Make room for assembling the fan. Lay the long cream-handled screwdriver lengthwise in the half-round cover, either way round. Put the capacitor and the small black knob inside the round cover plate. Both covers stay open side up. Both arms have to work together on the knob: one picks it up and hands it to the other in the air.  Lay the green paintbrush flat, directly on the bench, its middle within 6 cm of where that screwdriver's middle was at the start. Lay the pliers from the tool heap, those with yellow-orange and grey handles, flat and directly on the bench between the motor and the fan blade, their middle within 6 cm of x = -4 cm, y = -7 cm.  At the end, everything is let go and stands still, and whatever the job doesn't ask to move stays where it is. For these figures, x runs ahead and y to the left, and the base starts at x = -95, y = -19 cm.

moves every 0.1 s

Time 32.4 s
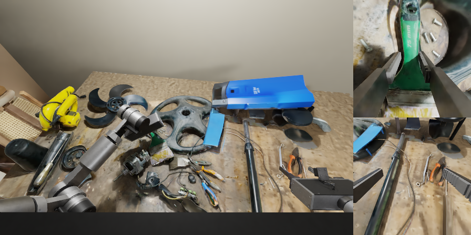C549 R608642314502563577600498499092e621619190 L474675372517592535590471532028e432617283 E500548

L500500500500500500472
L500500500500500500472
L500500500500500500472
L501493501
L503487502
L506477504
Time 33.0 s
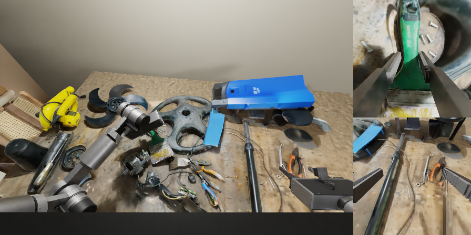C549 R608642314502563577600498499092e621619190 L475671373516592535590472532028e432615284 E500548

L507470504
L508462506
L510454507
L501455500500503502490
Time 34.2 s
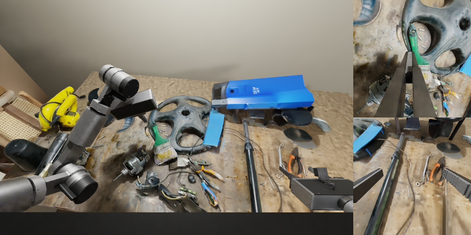C549 R608642314502563577600498499092e621619190 L470641368514595529596480518000e433606294 E500548

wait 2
L502506500501499500540
L504511501502498499540
L505513501502498499540
L505513500502498499538
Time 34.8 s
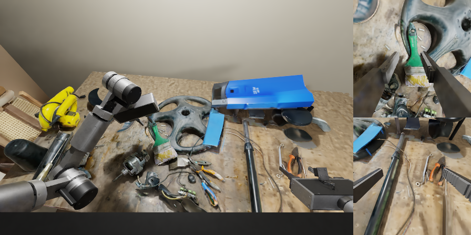C549 R608642314502563577600498499092e621619190 L471645368514594531596479520035e433608292 E500548

L505514500502497499525
L504514500502497499512
L504513501502498499500
L504512500502498499500
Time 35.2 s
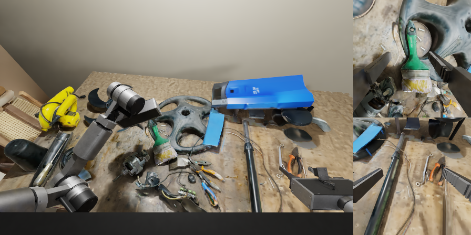C549 R608642314502563577600498499092e621619190 L473651369515593535594476524059e433612288 E500548

L504510500502498499500
L504510500
L503509500501498500500
L502509500502498500500
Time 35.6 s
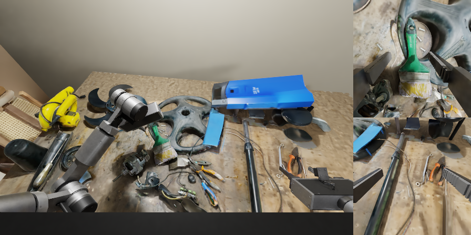C549 R608642314502563577600498499092e621619190 L475655369514592538593475526059e433615285 E500548

L502507501
L503507500501499499500
L502506500
L502506500501499500500
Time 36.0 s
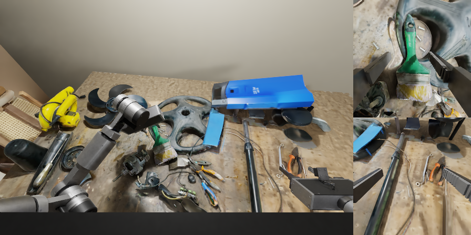C549 R608642314502563577600498499092e621619190 L476658369515591539593474527059e433616283 E500548

L502505500
L501505500501499499500
L501504500
L501504500
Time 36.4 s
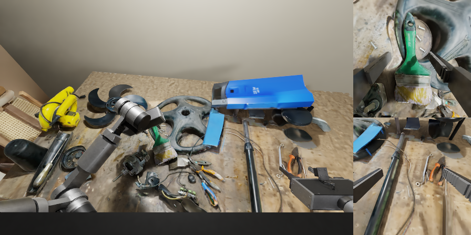C549 R608642314502563577600498499092e621619190 L477660369515590541592472527059e433617282 E500548

L501503500
L501503500500499500500
L501503500
L501502500
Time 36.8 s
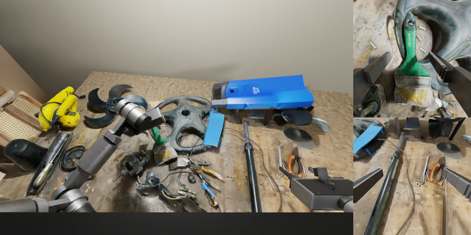C549 R608642314502563577600498499092e621619190 L477661369514590541592473528059e433618282 E500548

L501502500501499500500
L501502500
L501503500
L501502501
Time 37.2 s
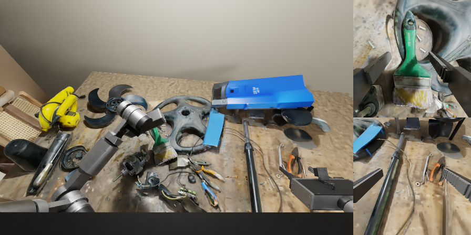C549 R608642314502563577600498499092e621619190 L477662369514590542592472529059e433618281 E500548

L500502501
L501502500501499499500
L501502500
L501503500
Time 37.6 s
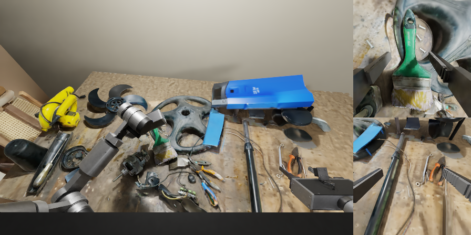C549 R608642314502563577600498499092e621619190 L478663370514589543591471529059e434619280 E500548

L500502500
hold
hold
hold
hold
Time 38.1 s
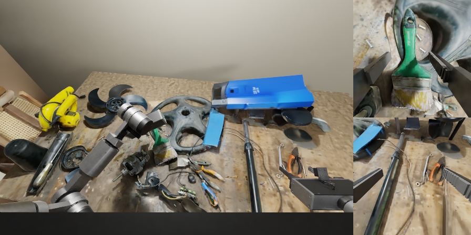C549 R608642314502563577600498499092e621619190 L478663369514589542591471529059e434619280 E500548

L501504503499500499480
L501508505498500499480
L500507503498500499489
L501505503
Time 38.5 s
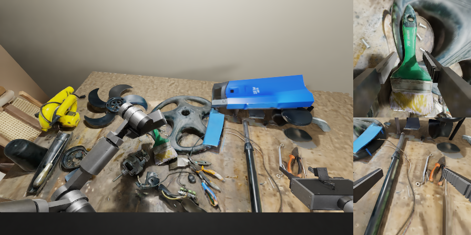C549 R608642314502563577600498499092e621619190 L478665370516590541591471530042e433618281 E500548

L501506504
L501506503499500499500
L500504502
L501504502
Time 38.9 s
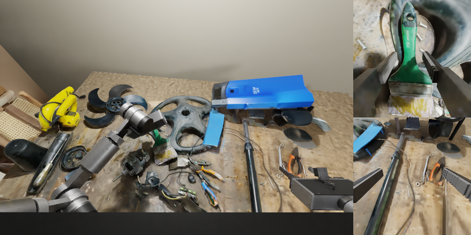C549 R608642314502563577600498499092e621619190 L479668372517590540591470530041e433617282 E500548

L501504502
L501504502
L501505502
L500504502
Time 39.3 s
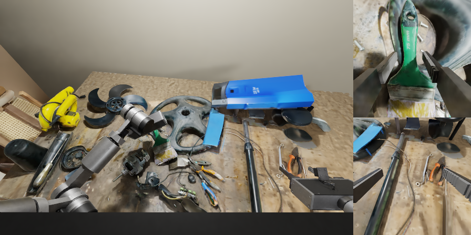C549 R608642314502563577600498499092e621619190 L479670373516590540591470530040e433617282 E500548

L500503501
L501503501
L501503501
L500503501
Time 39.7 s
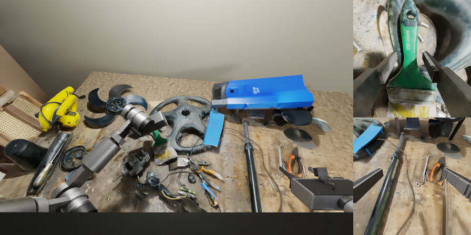C549 R608642314502563577600498499092e621619190 L479671373516590540591470530040e433617282 E500548

L500503501
L501502501
L501502501
L500502501
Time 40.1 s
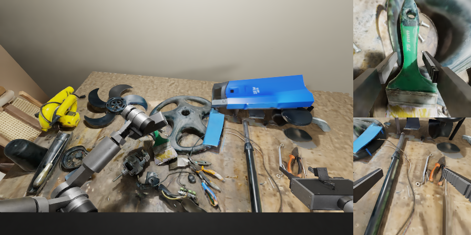C549 R608642314502563577600498499092e621619190 L479672374516590540591470530040e433617283 E500548

hold
L500502501
L500502501
L501502501
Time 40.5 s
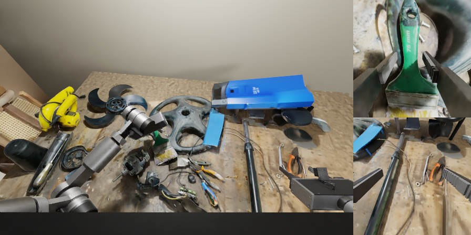C549 R608642314502563577600498499092e621619190 L479673374516590540591470530040e433617283 E500548

L501502501
L500502501
L500502501
L500501501500500500460
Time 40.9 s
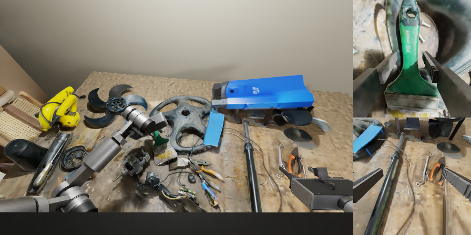C549 R608642314502563577600498499092e621619190 L479673374516590540591470530040e433617283 E500548

L500501500500500500460
L500500500500500500470
L500500500500500500477
L500500500500500500477
L500500500499500500477
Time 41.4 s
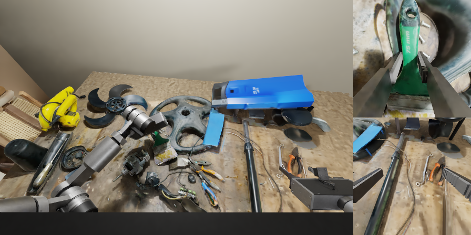C549 R608642314502563577600498499092e621619190 L479673374516590540591470530023e433616283 E500548

hold
hold
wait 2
L500493500
L500486500
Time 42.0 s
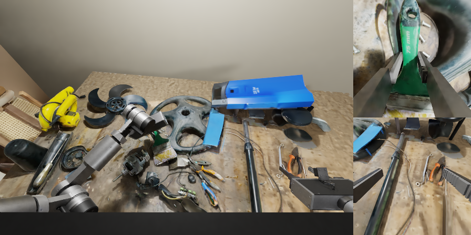C549 R608642314502563577600498499092e621619190 L479672374516591539591471530023e434616284 E500548

L500477500
L500470500
L500468500
L500465501
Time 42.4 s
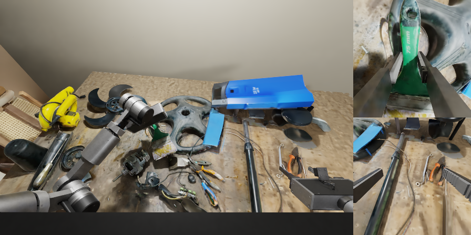C549 R608642314502563577600498499092e621619190 L479659374516591539591471530023e435613287 E500548

L499466500
L500465500
L493467496499503502490
L487470492498505504490
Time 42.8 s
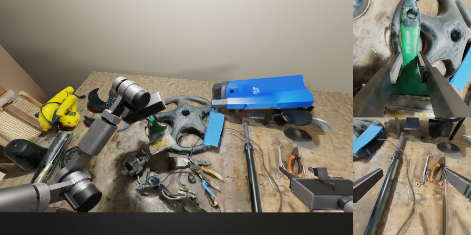C549 R608642314502563577600498499092e621619190 L478646373516591538592472529023e436609290 E500548

L481475488497507506490
L476480485496508507490
L475482484496508507490
L476482484496509506490
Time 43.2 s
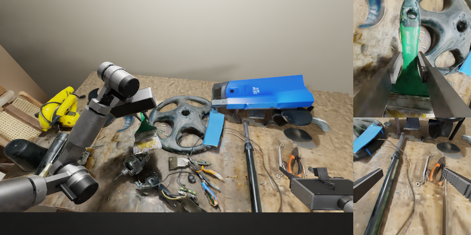C549 R608642314502563577600498499092e621619190 L468636366511595531597484517023e433605295 E500548

L475481484496509506490
L475481485496508507490
L486488492498505504490
L497497499
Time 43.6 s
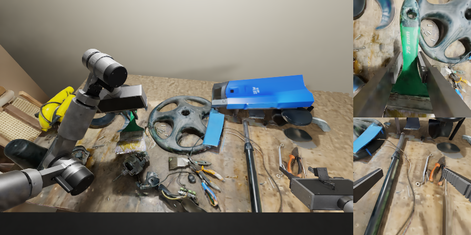C549 R608642314502563577600498499092e621619190 L460630361506596526599491508023e429603298 E500548

hold
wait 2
L478522495497501503490e486512494
L431566478491504510490e456535479
L396593458486506515490e433548463
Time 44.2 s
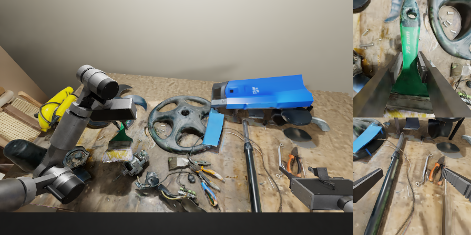C549 R608642314502563577600498499092e621619190 L441647355498598518600501504023e419610293 E500548

L416570459489505512490e446534465
L461531479495502506490e475514483
L492506496
hold
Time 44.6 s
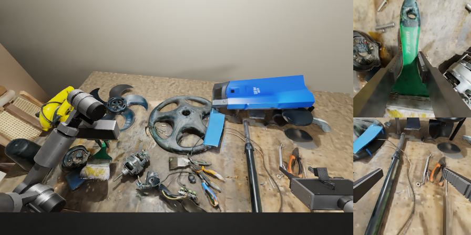C549 R608642314502563577600498499092e621619190 L425661347491599510600509501023e407618285 E500548

hold
hold
L503504496501504500490
L505507491502507499490
L505509488502508499490
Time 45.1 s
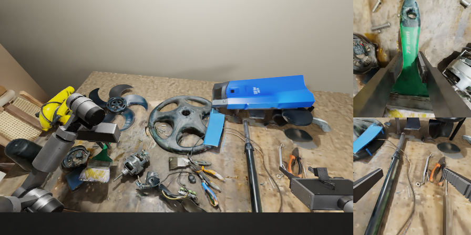C549 R608642314502563577600498499092e621619190 L427662345493599513600508494023e406620282 E500548

L504508489502507500490
L503509491501506500490
L504511492501506500490
L504511492502506500490
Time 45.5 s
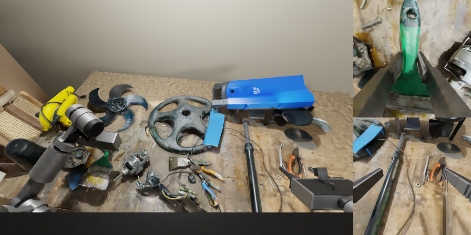C549 R608642314502563577600498499092e621619190 L429666342494599516599508485023e403623277 E500548

L502508494501504500490
L500509498
L500512500
L500512499
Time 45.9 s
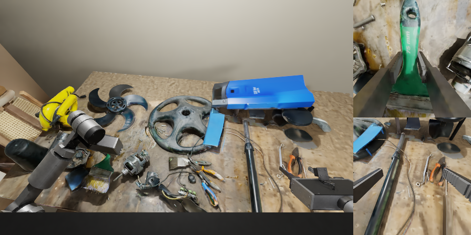C549 R608642314502563577600498499092e621619190 L429670341495598517598508483023e402625274 E500548

L500512499
L500513500
L499512500
L499512500
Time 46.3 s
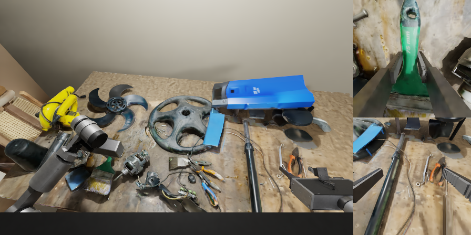C549 R608642314502563577600498499092e621619190 L429675341495598517598508483023e402626272 E500548

L500513500
L500509499
L500507499
L500508500
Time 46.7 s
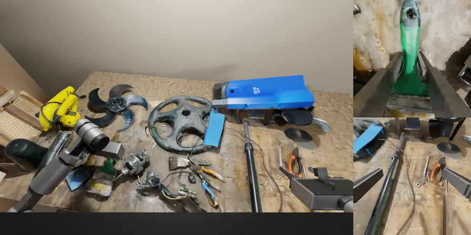C549 R608642314502563577600498499092e621619190 L429678341495598517598508483023e401627271 E500548

L499505500500500500514
L499501500500500500513
L500500500500500500509
hold
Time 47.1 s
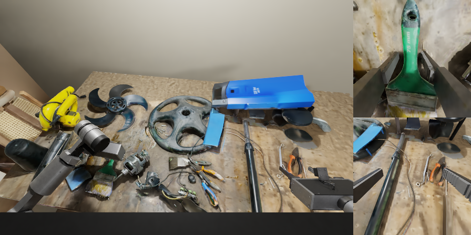C549 R608642314502563577600498499092e621619190 L429680340495598517598508483035e401627271 E500548

hold
hold
L500492500
L500484500
L500473499
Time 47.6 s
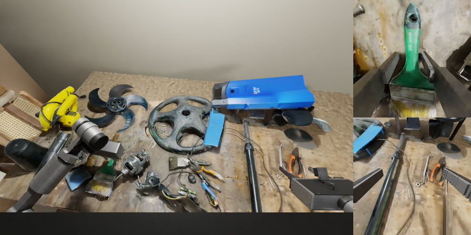C549 R608642314502563577600498499092e621619190 L428675340494598517598509482035e402626272 E500548

L501463499
L506458499501502499523
L510457499502504498523
L517467499504510495514
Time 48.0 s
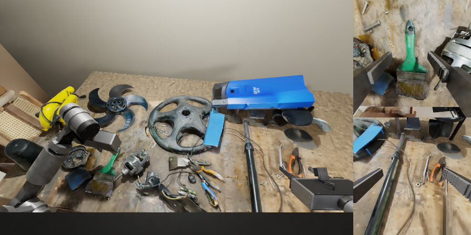C549 R608642314502563577600498499092e621619190 L431660340496598518598508480057e404623278 E500548

L523477498506514492500
L526482497506515492500
L527483497506515493500
L526484497506515493500
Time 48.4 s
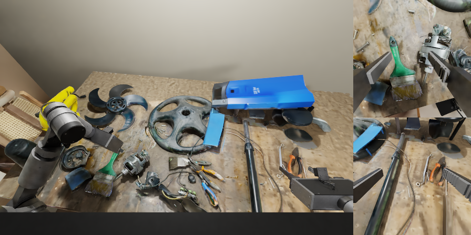C549 R608642314502563577600498499092e621619190 L443650339514595527590499457058e403623277 E500548

L527483497506516492500
L527483497505516492500
L527483497505515492500
L527482497506515492500
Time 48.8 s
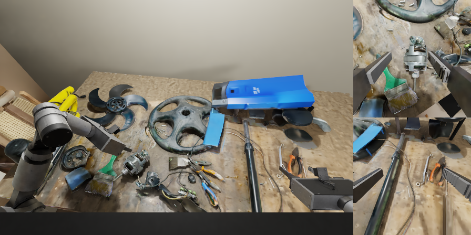C549 R608642314502563577600498499092e621619190 L455643337532590529576493436058e402623277 E500548

L528482497506515492500
L528483497506515492500
L527483497506515492500
L527482497506516492500
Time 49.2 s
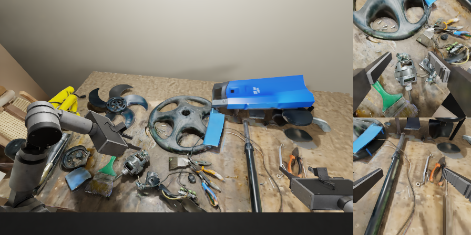C549 R608642314502563577600498499092e621619190 L467635336549583527558492419058e402623278 E500548

L526483497506515492500
L527482497506515492500
L526483496506515493500
L526482496506515492500
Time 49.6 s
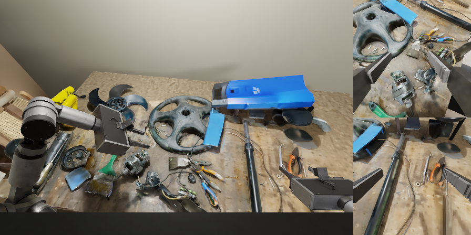C549 R608642314502563577600498499092e621619190 L478628334564574521537495407058e402621279 E500548

L527482497506515492500
L527483497506515492500
L528482497506516492500
L515489498503508496500
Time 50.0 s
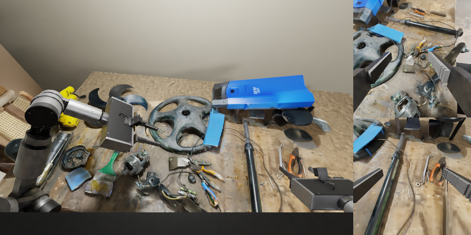C549 R608642314502563577600498499092e621619190 L488621333575565512516500401058e404620282 E500548

L504496500
hold
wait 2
R485483502
R470465503
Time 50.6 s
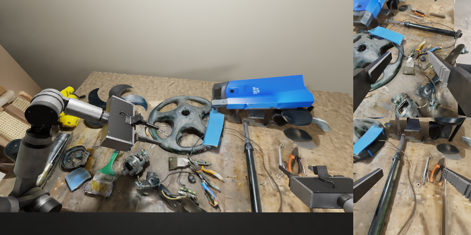C549 R605637314503564577600497498092e619622194 L489620333576564512515501401058e404619283 E500548

R480475503
R496494502
hold
hold
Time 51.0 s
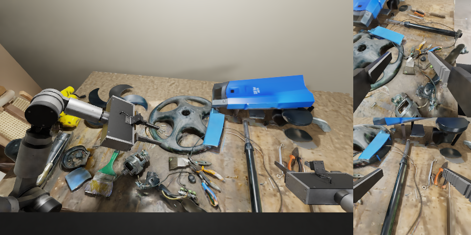C549 R601633315502563578600498499092e615627202 L489620333576564512515501401058e404619283 E500548

hold
R498503501499500501500e499501501
R490510504498501506500e496504507
R480518508496502512500e492508514
R468525511493502516500e488512524
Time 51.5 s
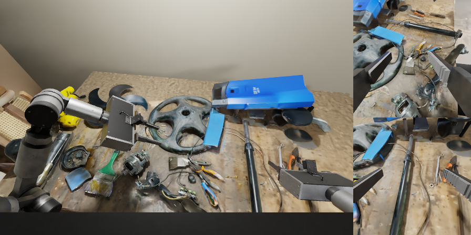C549 R595639317496567574599510496092e613629206 L489620333576564512515501401058e404619283 E500548

R455530514490502519500e485514533
R442532516487501522500e482515540
R432531515485500522500e480513544
R421529513483498521500e477510549
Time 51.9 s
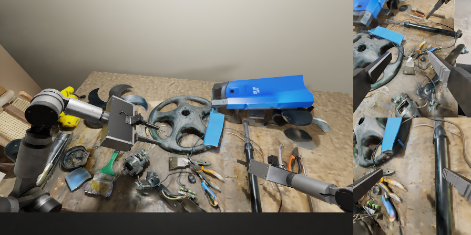C549 R569653323474577559591539489092e605635223 L489620333576564512515501401058e404619283 E500548

R418525508481497518500e477506552
R414520502479497515500e475502557
R418517497479496509500e475497558
R426514492479495503500e475492559
